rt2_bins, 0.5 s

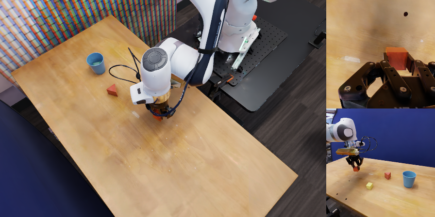R 516 69 65, -1 0 -100, -28 96 0, 37. Camera 747 368 861, -29 -34 -89, -75 66 -1

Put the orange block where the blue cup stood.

0 139 70 127 128 128 128 255
